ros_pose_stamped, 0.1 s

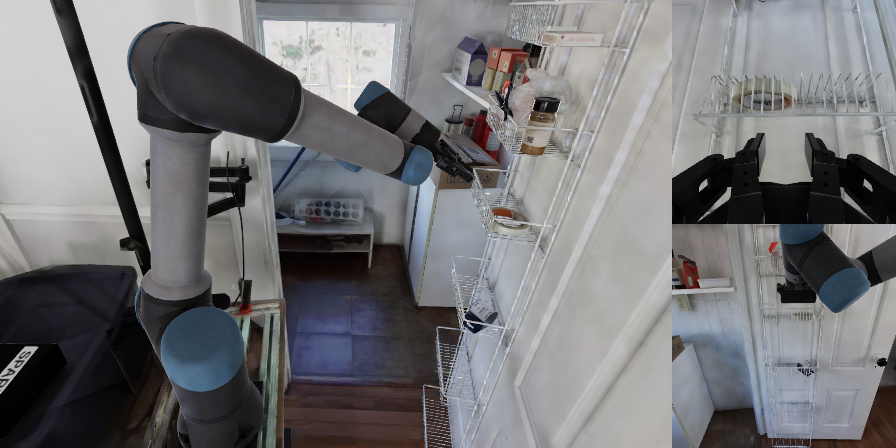R 540 353 347, 80 -24 -54, 29 96 0, 36. Camera 167 -381 672, 8 85 -53, 100 -8 2
pose: {position: {x: 0.5403, y: 0.3531, z: 0.3470}, orientation: {x: 0.129, y: 0.869, z: -0.070, w: 0.473}}
gripper: {position: 0.0359}

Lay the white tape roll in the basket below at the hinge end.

pose: {position: {x: 0.5412, y: 0.3531, z: 0.3453}, orientation: {x: 0.129, y: 0.870, z: -0.071, w: 0.471}}
gripper: {position: 0.0358}
